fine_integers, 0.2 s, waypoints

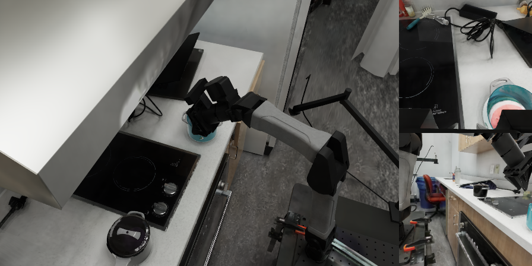R 486 -19 128, 77 10 -63, 15 -99 3, 26. Camera 68 515 883, 40 -52 -75, -79 -61 0
48610,-1873,12822,-27951,-2279,-13294,2645

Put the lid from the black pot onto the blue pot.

46246,2720,13743,-28148,-1528,-13752,2612
